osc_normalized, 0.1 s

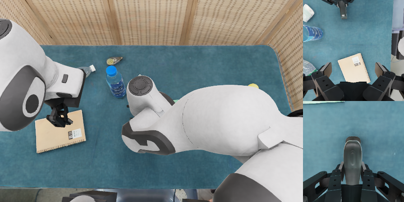R 384 50 64, -1 2 -100, -100 -9 1, 29. L 333 250 316, -1 -2 -100, -100 0 1, 85. Camera 147 -10 879, 37 4 -93, 8 -100 0

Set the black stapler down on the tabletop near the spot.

[-0.002, 0.000, -0.030, 0.000, 0.000, 0.000, 1.00, 0.000, 0.000, 0.000, 0.000, 0.000, 0.000, -1.00]
